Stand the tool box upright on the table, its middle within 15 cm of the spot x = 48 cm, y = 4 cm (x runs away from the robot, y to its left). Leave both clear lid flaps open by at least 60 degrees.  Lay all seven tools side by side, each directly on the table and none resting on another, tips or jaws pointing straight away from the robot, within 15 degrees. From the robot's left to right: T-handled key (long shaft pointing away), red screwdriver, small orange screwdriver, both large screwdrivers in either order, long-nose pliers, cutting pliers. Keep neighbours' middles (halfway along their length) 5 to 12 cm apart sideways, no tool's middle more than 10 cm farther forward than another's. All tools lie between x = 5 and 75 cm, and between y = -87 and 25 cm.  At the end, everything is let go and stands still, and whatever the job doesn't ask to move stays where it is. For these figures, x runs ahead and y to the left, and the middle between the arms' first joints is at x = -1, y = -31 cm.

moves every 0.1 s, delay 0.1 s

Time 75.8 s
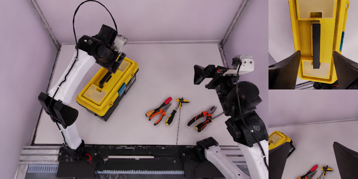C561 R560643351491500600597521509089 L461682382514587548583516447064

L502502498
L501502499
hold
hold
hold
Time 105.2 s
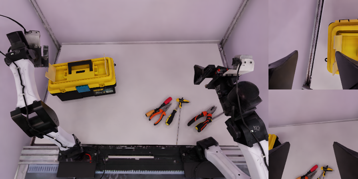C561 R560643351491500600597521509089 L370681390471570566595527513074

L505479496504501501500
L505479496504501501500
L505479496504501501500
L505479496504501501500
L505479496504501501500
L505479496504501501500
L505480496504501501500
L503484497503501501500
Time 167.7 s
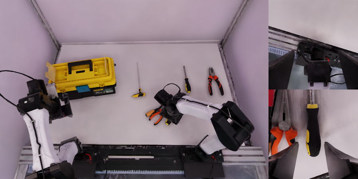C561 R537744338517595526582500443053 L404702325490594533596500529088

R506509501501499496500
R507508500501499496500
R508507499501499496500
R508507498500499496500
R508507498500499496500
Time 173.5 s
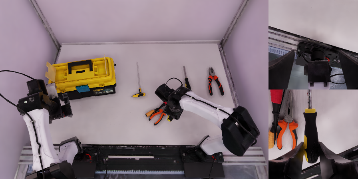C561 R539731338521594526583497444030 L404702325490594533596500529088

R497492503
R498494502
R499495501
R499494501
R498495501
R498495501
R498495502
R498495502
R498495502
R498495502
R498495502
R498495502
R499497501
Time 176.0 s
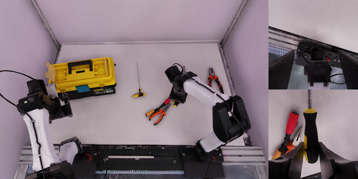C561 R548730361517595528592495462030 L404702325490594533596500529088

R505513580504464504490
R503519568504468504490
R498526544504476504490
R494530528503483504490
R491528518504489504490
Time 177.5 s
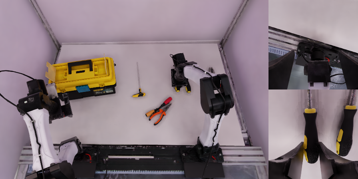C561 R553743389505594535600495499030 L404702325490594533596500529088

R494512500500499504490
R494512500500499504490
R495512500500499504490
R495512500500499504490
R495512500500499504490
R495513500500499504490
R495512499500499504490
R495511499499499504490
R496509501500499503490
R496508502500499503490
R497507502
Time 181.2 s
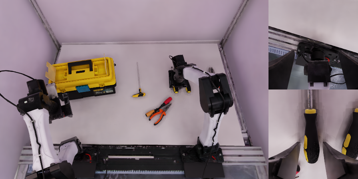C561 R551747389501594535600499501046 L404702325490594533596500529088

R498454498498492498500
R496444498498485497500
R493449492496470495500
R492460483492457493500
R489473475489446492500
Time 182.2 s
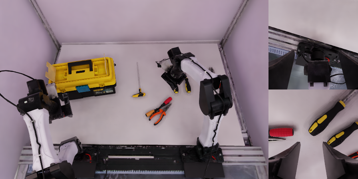C561 R547731382490599514559495581046 L404702325490594533596500529088

R485489474491431504500
R485489473492430507500
R483487473493430510500
R482486472494431513500
R483488472495436515500
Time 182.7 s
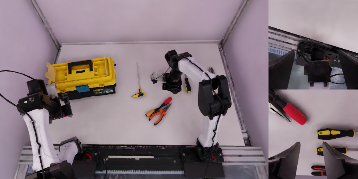C561 R543731376482598496492503600046 L404702325490594533596500529088

R483490473496441516500
R486498476497455514500
R489506478496468511500
R493509480496481507500
R495507485497489505500
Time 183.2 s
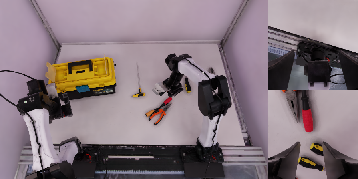C561 R539733371477595481439501579046 L404702325490594533596500529088

R495502490498495504500
R495499491498497503500
R496496492497499502500
R496495491497499502500
R497495490496499502500
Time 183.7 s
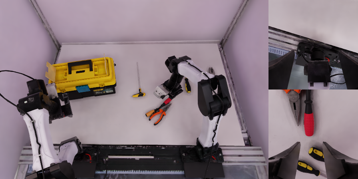C561 R539735371476595480433499575046 L404702325490594533596500529088

R497495490496500502500
R497495490496500502500
R497495490496500502500
R497495490496500502500
R497495490496500501500
R497495490496500501500
R497495490496500501500
R497495490496500501500
R497495490496500501500
R498495490496500501500
R498495491497500501500
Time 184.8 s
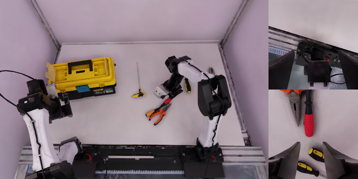C561 R539735370475595479433499574046 L404702325490594533596500529088

R498496494
R498496496
R499496496
R499496496
R499496496
R499496496
R499496496
R499496497
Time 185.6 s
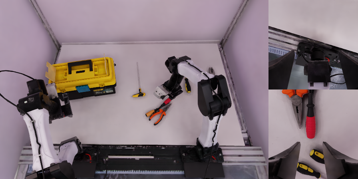C561 R538735369475594477433500574046 L404702325490594533596500529088

R500497498
R500497499
R500497500
R500497500
R500501500
R499505499501502500500
R499511499
R498517498501504500500
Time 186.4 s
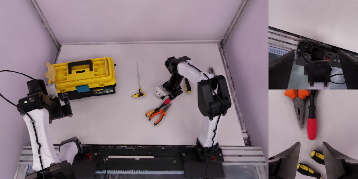C561 R538735368475594476433501574046 L404702325490594533596500529088

R498519502502503501500
R498519505502503501500
R498518507503502501500
R498519507502502501500
R499522504
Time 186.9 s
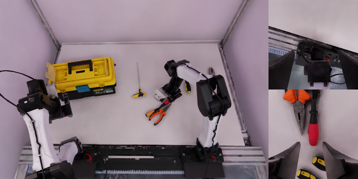C561 R538740367474594477434500575046 L404702325490594533596500529088

R499523504
R499523503
R500522503
R500517503
R500514502
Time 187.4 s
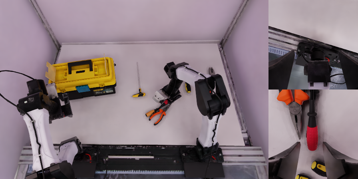C561 R537744367474594478434499575046 L404702325490594533596500529088

R500512502
R501512501
R501511500
R501511500
R501511500
R501511500
R501511500
R501510500
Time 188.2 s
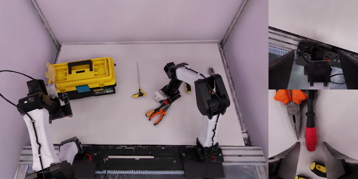C561 R537745368474594478434499575046 L404702325490594533596500529088

R501507500
R500503501
hold
hold
hold
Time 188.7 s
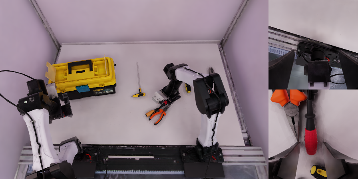C561 R537747368474594478435500576046 L404702325490594533596500529088

R501500500500500500460
R501500500500500500460
R501500500500500500466
R501500500500500500480
R501500500500500500480
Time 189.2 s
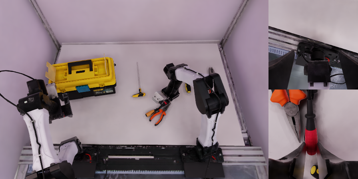C561 R537747368474594478435500576021 L404702325490594533596500529088

R501500500500500500480
R501497500
R501495500
R501485500
R501476500
R501460500
R500445502
R500442503
R500445501
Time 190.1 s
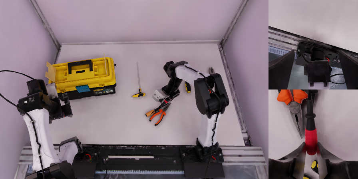C561 R537741368474594476435501576021 L404702325490594533596500529088

R502460496
R503473495
R502481496
R501483499
R500483501
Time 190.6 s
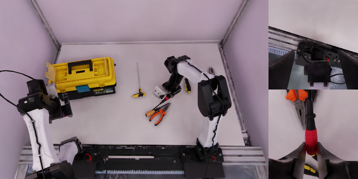C561 R537733367474594476435502576021 L404702325490594533596500529088

R500483502
R500483502
R500483502
R500483503503500501490
R500484503503500501490
R500488503
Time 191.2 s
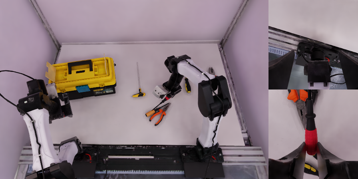C561 R537731367474594476435502576021 L404702325490594533596500529088

R500493501
R500495501
R500495501
R500495501
R500495502
R500495502
R500495502
R500495502
R500495502
R500495502
R500496501
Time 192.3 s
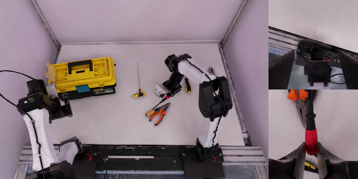C561 R537730368474594477435501576021 L404702325490594533596500529088

R501497501
hold
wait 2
R498499503500506498490
R495500505500513496490
R490501511499529491490
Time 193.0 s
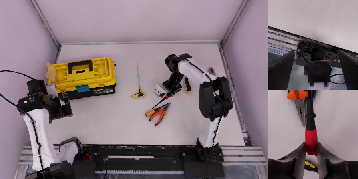C561 R537729368474594478437501578021 L404702325490594533596500529088

R485504515498541487490
R480508522499553484490
R479514525498561483490
R482518526498567483490
R483517527500571485490
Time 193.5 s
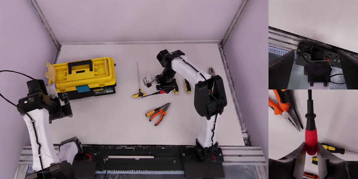C561 R531727373477597488481508598021 L404702325490594533596500529088

R482515528502572487490
R480514529504573489490
R478514530506573491490
R477515530507573493490
R477516530509573495490
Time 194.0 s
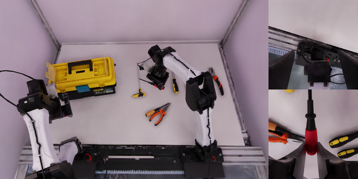C561 R525728380487599502560506580021 L404702325490594533596500529088

R477516531510572497490
R479521530511564499490
R481527529511556500490
R487536524510539499490
R491543520508526499490
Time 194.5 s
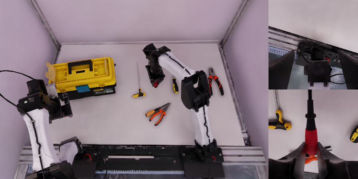C561 R519730386495599515598502519021 L404702325490594533596500529088

R495545514506514497490
R497544510504508497490
R498539510504504497490
R498535510505503497490
R499531509505502497490
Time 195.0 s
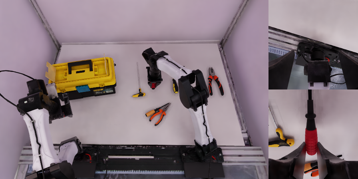C561 R517740388497598518600502503021 L404702325490594533596500529088

R499528508504501496490
R500525507503501496490
R500522507503501496490
R500521507503501496490
R500519507503501496490
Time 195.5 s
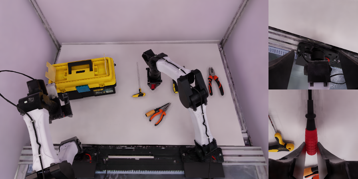C561 R517742388497598519600503502021 L404702325490594533596500529088

R500519506503500496490
R501519506503500496490
R501519506503500496490
R501519506503500496490
R501518506503500496490
R501518506503500496490
R501517505503500496490
R501515503502500497490
R501514503502500497490
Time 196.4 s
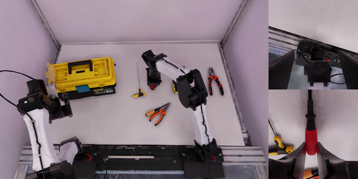C561 R517743389498598520600502502021 L404702325490594533596500529088

R501513503502500497490
R501513503502500497490
R501513503502500497490
R501513503502500497490
R501513502502500497490
R501512502501500497490
R501508501
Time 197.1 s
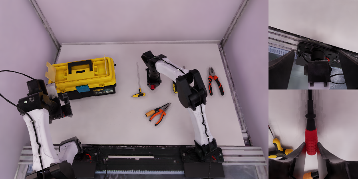C561 R517745390499598521600500502021 L404702325490594533596500529088

R500504503
R500502503
R500501503
R500501503
R500501503
R500501503501501500518
R500501503501501500518
R500501502501501500517
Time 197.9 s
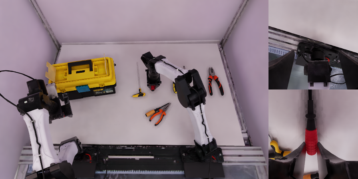C561 R517746389500598521600499502036 L404702325490594533596500529088

R500501502
R500501502
R500502501
hold
R500498501
R500494501
R500482501
R500470501
R502458492501504499500
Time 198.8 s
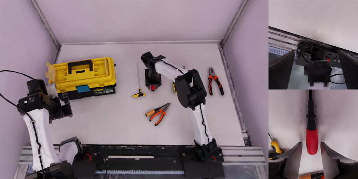C561 R517746390500598521600499502038 L404702325490594533596500529088

R504450484502507499500
R509453461503515499500
R512454444505521499500
R517464427506528499500
R517472425508532499500
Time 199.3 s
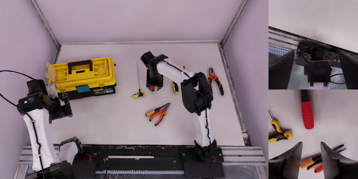C561 R519734378505598521599497490038 L404702325490594533596500529088

R517481426509535499500
R517486429510537499500
R515492439509535499500
R516496446508533498500
R515506464506526498500
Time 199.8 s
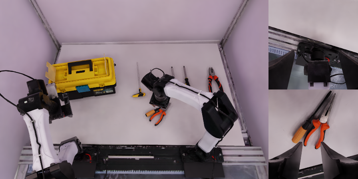C561 R522729348514596526591498458038 L404702325490594533596500529088

R515515477504520497500
R513516490502514498500
R509513498502509498500
R504506502503505500500
R503503503503503499500
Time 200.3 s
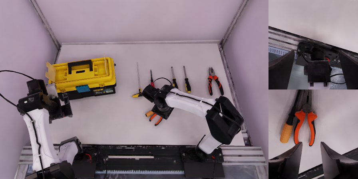C561 R525734339520595525581498442038 L404702325490594533596500529088

R504502501502502498500
R505500501
R505500500
R505500500
R505500500
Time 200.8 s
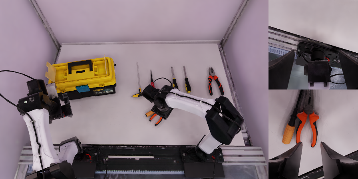C561 R525734340520594526580499440038 L404702325490594533596500529088

R505500500
R505500500
R505500499
R504501499
R504501498
R503501498
R503501498
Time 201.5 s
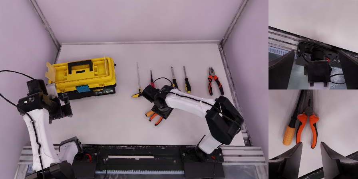C561 R525734341521594527580499440038 L404702325490594533596500529088

R503501498
R503501498
R503501498
R502501498
R502501498
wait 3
R502504498499499500500
R502507498500498500500
R503513498500496500500
R501516499500495501500
R498515503501495502500
R495514505502496503500
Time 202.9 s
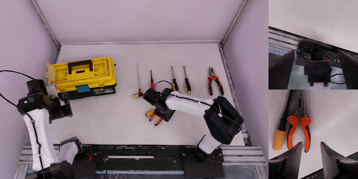C561 R528738338524594525580495441038 L404702325490594533596500529088

R494514506502497503500
R494515505501498502500
R495515505
R494515505501498502500
R495513505501498502500
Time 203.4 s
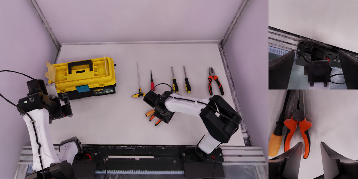C561 R528744338523594526581496442038 L404702325490594533596500529088

R495512505501498502500
R495508505501498502500
R495505504501498502500
R496502504
R496501503
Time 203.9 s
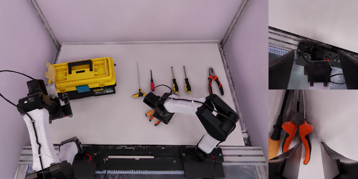C561 R528747338522594526581497442038 L404702325490594533596500529088

R496501503
R496501503
R496501503501498502462
R496501503501498502462
R497501502500499501475
R501501500499499500487
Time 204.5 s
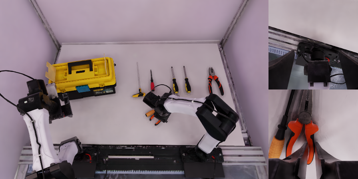C561 R527747339520594528582499442014 L404702325490594533596500529088

R501501499499499500487
R501501499499499500488
R501498499
R502495499
R501486499
R501477500
R500461500
R497444503
R494442506502499503490
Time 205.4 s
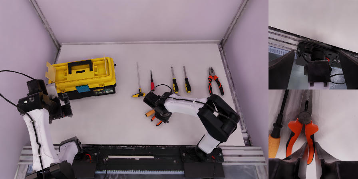C561 R528742339522594526582496443014 L404702325490594533596500529088

R496448504
R502467499
R504480497
R502486499
R498487502
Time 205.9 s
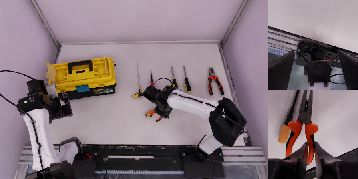C561 R527732339522594526582497443014 L404702325490594533596500529088

R496487504
R495487505502500503490
R495487505502500503490
R495487505502499503490
R495487505502499503490
R495487506502500503490
R494487506502500503490
R494487506502500503490
R494487506502500503490
R494487506502500503490
R495487505502499503490
R495489505502500503490
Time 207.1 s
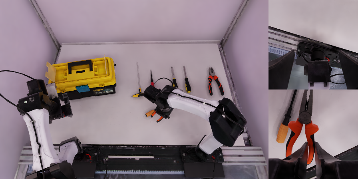C561 R528731339523594526582496443014 L404702325490594533596500529088

R497491503
R497491503
R497491503
R497491504
R497491504502500503490
R497492504502500503490
R497493503
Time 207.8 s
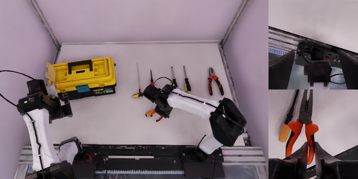C561 R527731339522594526582497443014 L404702325490594533596500529088

R497494503
R498494503
R498494503
R505494508501497502490
R511495513500495502490
R528496525499489502490
R542498535498485501490
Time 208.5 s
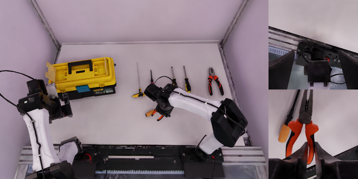C561 R530730341522594526583496445014 L404702325490594533596500529088

R552501544498479502490
R555504547498473502490
R554505550499468503490
R552505553500465504490
R551506556501464504490
